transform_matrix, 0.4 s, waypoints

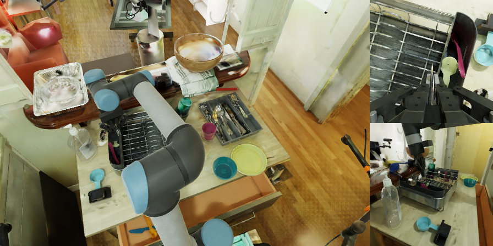R 552 240 211, -26 -4 -97, -16 99 0, 3. Camera -104 169 1069, 55 -22 -80, -36 -93 0
matrix: -0.954 -0.157 -0.255 0.552 -0.152 0.988 -0.040 0.240 0.259 0.001 -0.966 0.211; gripper: 0.003

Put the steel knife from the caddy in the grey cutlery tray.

matrix: -0.957 -0.156 -0.246 0.444 -0.152 0.988 -0.035 0.215 0.248 0.004 -0.969 0.316; gripper: 0.000
